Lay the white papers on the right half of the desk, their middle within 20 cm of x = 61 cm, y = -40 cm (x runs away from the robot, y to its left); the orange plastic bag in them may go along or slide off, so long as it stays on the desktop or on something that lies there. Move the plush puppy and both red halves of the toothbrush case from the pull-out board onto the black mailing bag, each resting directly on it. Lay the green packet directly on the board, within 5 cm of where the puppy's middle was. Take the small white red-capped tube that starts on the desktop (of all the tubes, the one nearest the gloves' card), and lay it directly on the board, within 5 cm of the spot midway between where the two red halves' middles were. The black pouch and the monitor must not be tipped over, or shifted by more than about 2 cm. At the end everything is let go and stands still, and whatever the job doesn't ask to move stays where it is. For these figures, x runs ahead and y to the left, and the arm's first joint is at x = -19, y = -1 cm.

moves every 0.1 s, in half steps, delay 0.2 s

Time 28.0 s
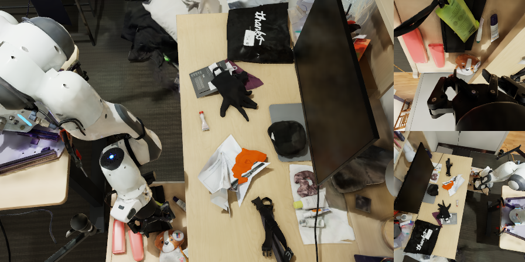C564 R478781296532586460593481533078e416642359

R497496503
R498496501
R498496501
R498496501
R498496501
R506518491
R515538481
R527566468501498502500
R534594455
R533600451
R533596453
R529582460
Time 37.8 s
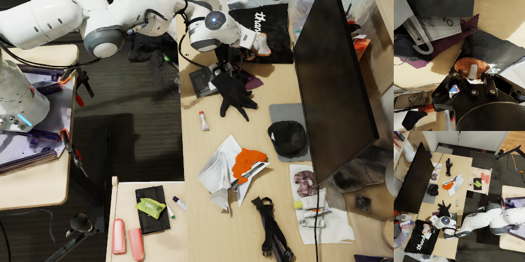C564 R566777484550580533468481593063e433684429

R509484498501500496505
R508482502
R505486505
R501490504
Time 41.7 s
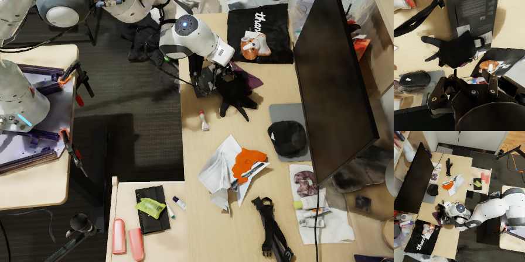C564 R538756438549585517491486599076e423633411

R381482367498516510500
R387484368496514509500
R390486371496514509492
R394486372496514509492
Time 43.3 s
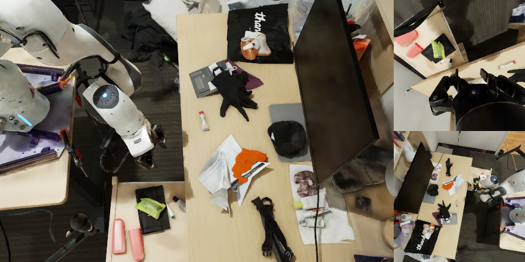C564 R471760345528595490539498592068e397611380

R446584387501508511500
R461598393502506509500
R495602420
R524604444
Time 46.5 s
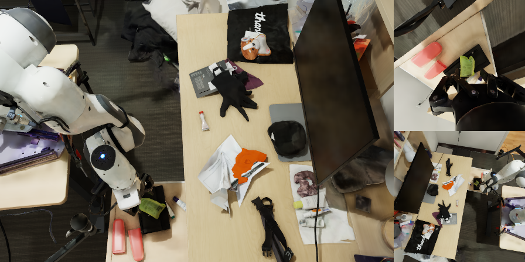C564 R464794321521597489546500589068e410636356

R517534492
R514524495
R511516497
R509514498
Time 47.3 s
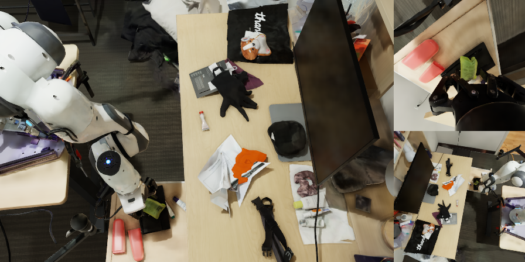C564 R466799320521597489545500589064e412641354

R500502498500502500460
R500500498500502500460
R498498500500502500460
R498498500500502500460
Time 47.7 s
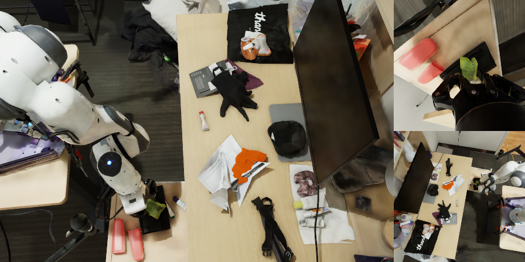C564 R466800320521597489545500589049e413642354

hold
hold
hold
hold
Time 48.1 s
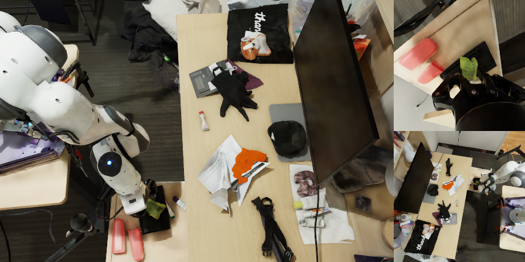C564 R466800320521597489545500589049e412642354

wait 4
R498472500
R498446500
R508430475500520500490
R514420452502540500490
R521438431503562503490
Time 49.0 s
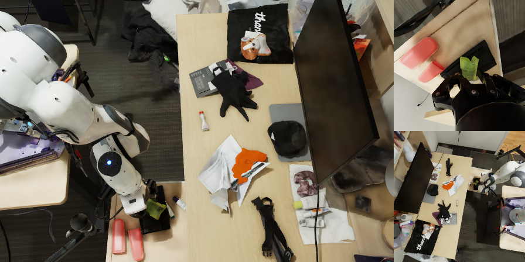C564 R467797318522597488547500588049e413641356

R535458418504574501490
R549480411504582501490
R556496409504586499490
R557510403504586499490
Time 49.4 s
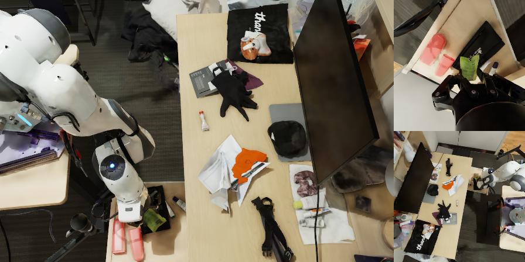C564 R469789305516597481574501567049e417638364

R559520397502586500490
R556536399502580500490
R553546402500576500490
R544568431500552498490
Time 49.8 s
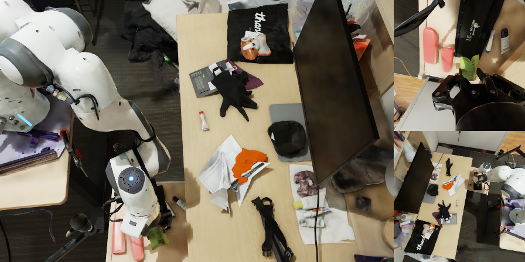C564 R475788289506597477597500525049e426648372

R534584455500532498490
R524586479502516499490
R518578492504508499490
R517552496504506499490
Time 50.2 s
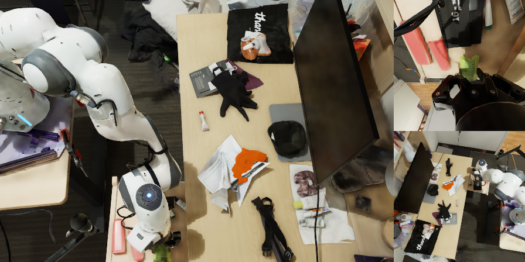C564 R478798282501597474600501508049e431660373

R517528496505504497490
R517512498505504495490
R515504498507504496490
R513502499507504496490
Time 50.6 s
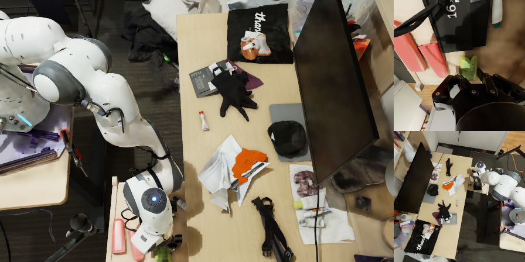C564 R479803282501596473600502508049e432666373

R510504500507504498490
R507504504507502498514
R505504503504500499513
R501504502502498500513
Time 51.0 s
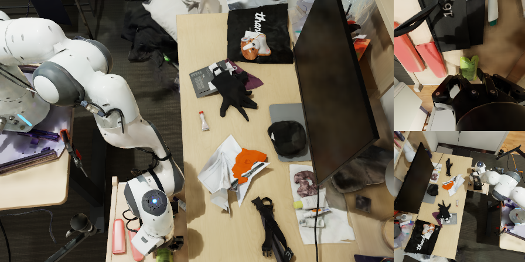C564 R480802282501597475600500505049e432666372

R500504502502496500506
hold
hold
hold
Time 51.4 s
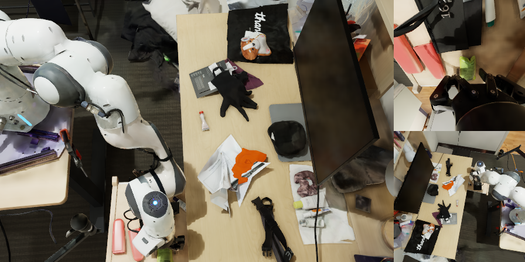C564 R480803282502597476600500506062e432667372

hold
hold
hold
hold
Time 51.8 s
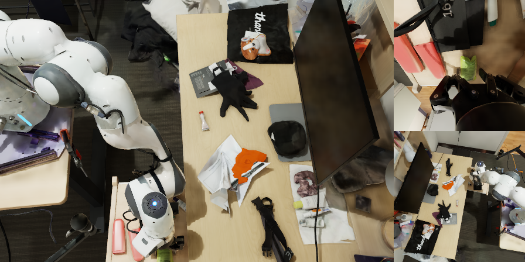C564 R480803282502597476600500507062e431665372

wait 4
R499472506
R495446511
R467416531494496499500
R436394550490490500500
R394386577485484500500
R364388600481480501500
R347406610482478499500
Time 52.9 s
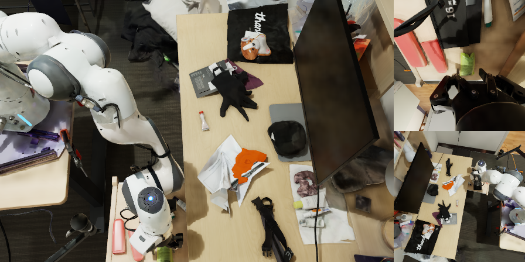C564 R477793283504596472599499511062e430656374

R340420612482476499500
R375462580488480499489
R413498542492486500489
R451504514496492499492
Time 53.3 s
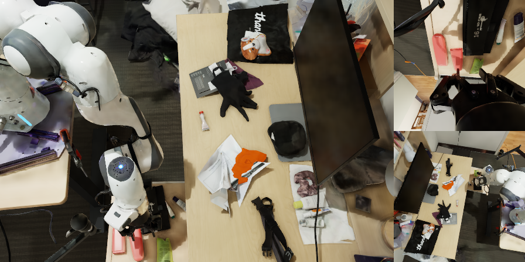C564 R459785296508593464598499521059e424641375

R477502502496494501500
R491496504496494501500
R498494508496494501500
R500494508496496501500
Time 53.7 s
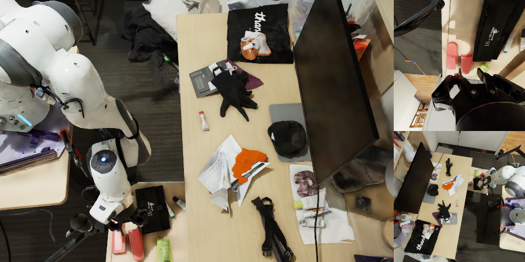C564 R453786296509593464597499522051e420638370

R499492506496496501500
R495494505
R494494507
R496496507
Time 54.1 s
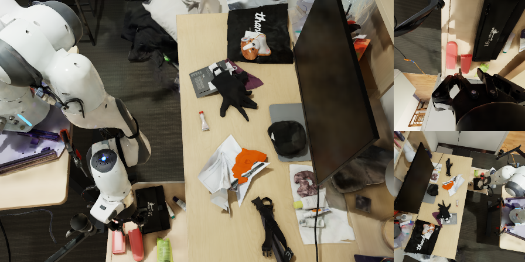C564 R454786297510592463597500525051e420638370

R499496506
R501494502
R500494500
R499496498
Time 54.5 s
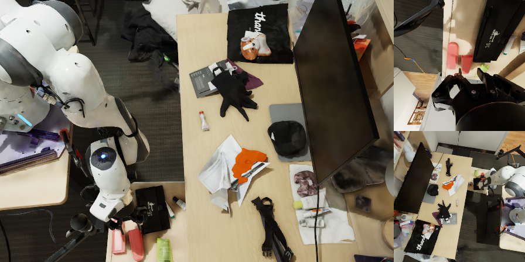C564 R453786298510592463597500525051e420637370

R497498497
R497500497
hold
hold
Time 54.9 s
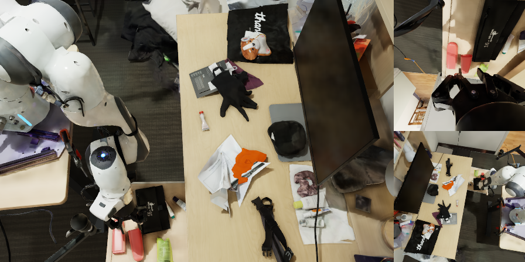C564 R453785297510592462597500524051e420637371

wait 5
R503524495
R505544489
R510568478
R513586466
R516588463
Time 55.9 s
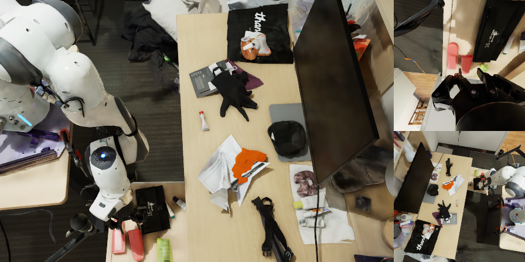C564 R453787298509592463597501525051e420639370

R516582463
R519570466
R520560468497502495500
R521544474497502495500
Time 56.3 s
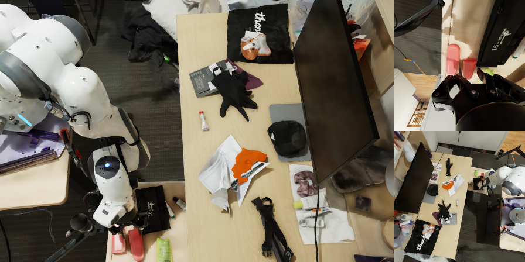C564 R453797294507593464597502525051e423647366

R519532480497502495500
R516522485497500495500
R514516487497500495500
R511516488497500495500
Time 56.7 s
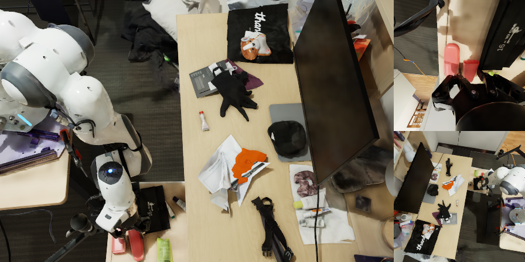C564 R454800293507593463597502524051e424650365

R511516488497500495500
R509514490497500495460
R504512493499500498460
R501508496499500498460
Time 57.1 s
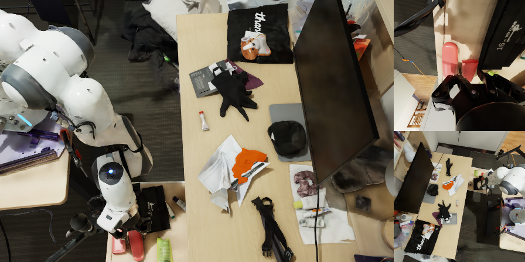C564 R455801292509592462597500524044e424652363

R500504498500498500460
R500504502502498500460
R500504502501498502460
R500504502
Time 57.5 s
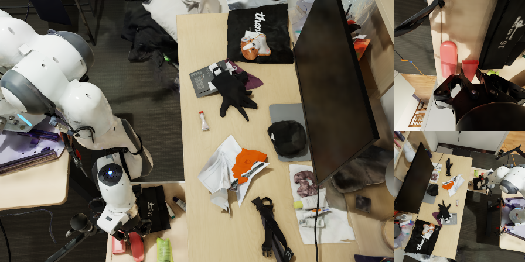C564 R455802291510592462597499523040e423653362

R499504504
R497504503
R497504503
R497504503
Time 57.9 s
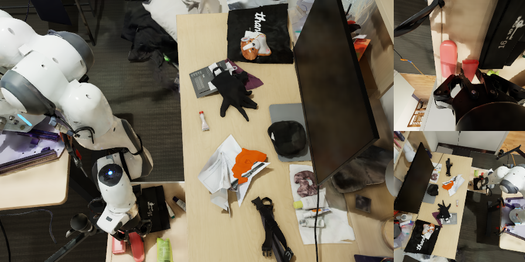C564 R455802291510592462597499524040e423652362

R497504503
R497504503
R497504503
R497504503
R497504503
R497504503
R497504503
R497504503
R497504503
R497504503
R497504503
R497504503
R497476503
R497450503
R501412513502498500490
R505374522500496500490
R520352559498488500490
R531344599499482498490
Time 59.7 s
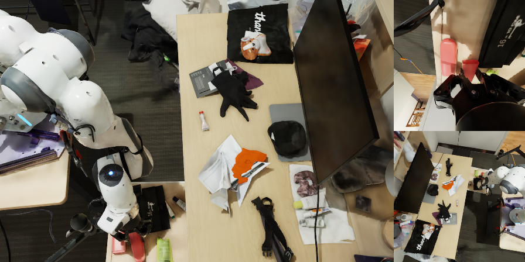C564 R457798290510592462597500526040e423649365

R540352638500474498490
R540364661500470498490
R537372666498468500490
R535378665498468500490
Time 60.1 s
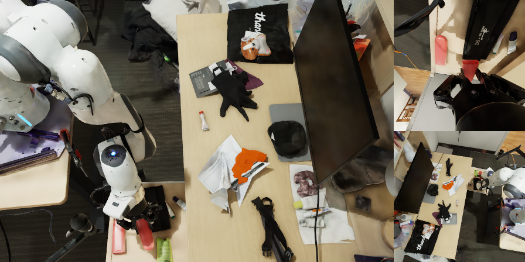C564 R467781304516591462592500539040e421636377

R535386664499468498490
R537392664499466498490
R537404664499466496490
R537412664499466496490
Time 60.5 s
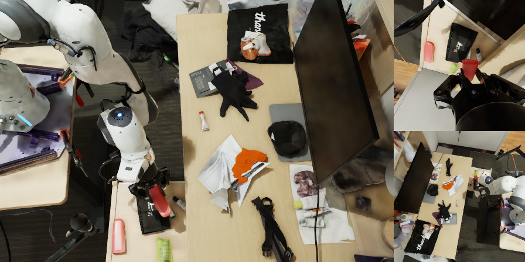C564 R478768327524590463583501556040e418626395

R537426664499464496490
R539436664501464496490
R542448663501464496490
R542456659501464496490
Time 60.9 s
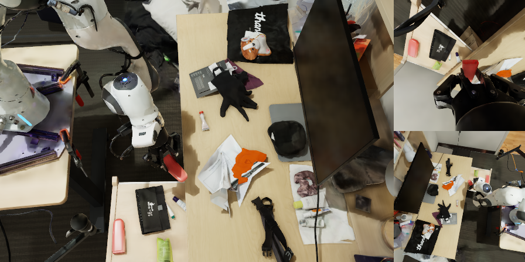C564 R490758356534588468567501574040e412620411

R545466658499464496490
R552472655499462496490
R558476655499462496490
R565480652500462494490
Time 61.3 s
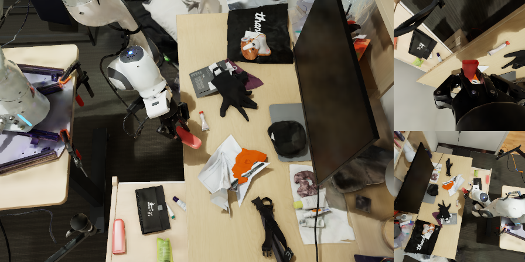C564 R498756378541587474553501585040e409619420

R569486653500462494490
R573492654498460493490
R575494653498460493490
R577496653498460493490
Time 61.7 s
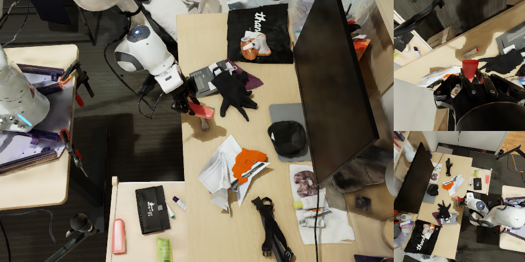C564 R508754403548586483534500594040e407621426

R579496654500460494490
R581494654500460494490
R583494655500460494490
R585496655500460494490
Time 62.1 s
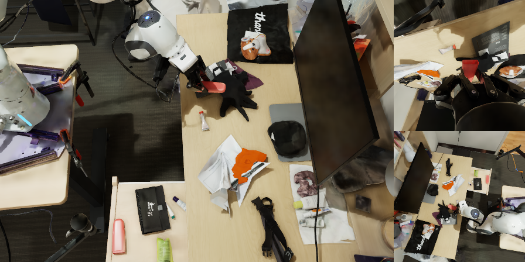C564 R519755428553585494512500599040e410626432

R587498656500460492490
R588500658500460492490
R592504657502460492490
R595506656502460492490
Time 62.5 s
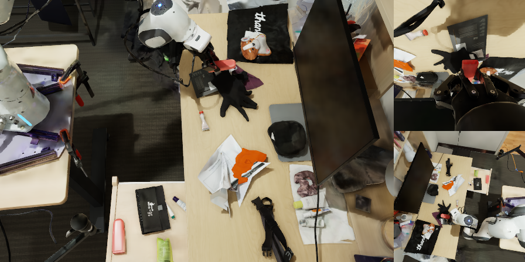C564 R530756456555584507488500599040e414634436

R599508655502460490490
R603508656504460491490
R603510658504460491490
R605510658505460489490
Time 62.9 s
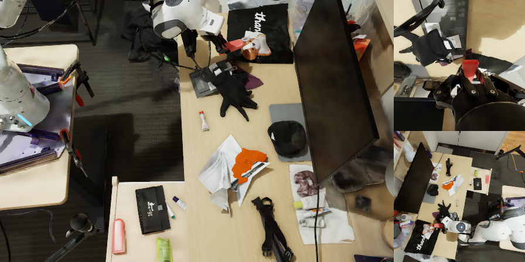C564 R539759477554583517469500595040e419644438

R603516648507464489490
R601520639507468489490
R589534599507478489490
R582542568507486489490
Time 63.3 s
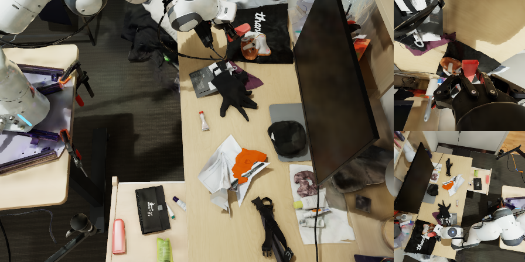C564 R549765499549582528451500587040e425661439

R565534537507492487490
R547530518507496489490
R533524508504498491490
R523516506504500493490
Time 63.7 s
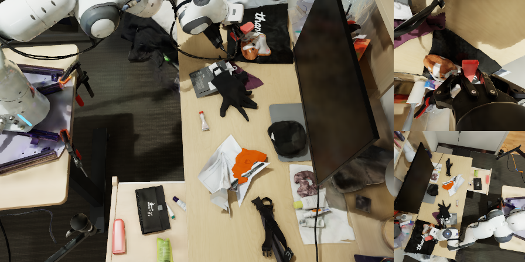C564 R555776505549581532446500584040e428680440

R520496509504500493490
R520480511504500493490
R518476511503500495490
R515476508
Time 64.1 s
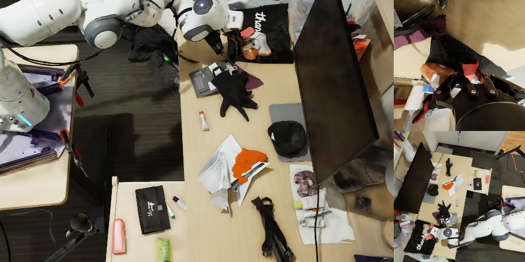C564 R556781505550580532446500584040e428688439

R513476507
R513478507
R511478507503500497514
R509482504502500499507
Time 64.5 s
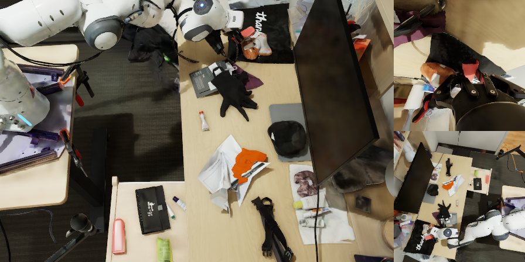C564 R557780505551580532446500584040e428689439

R506488501502500499507
R502494500
hold
hold
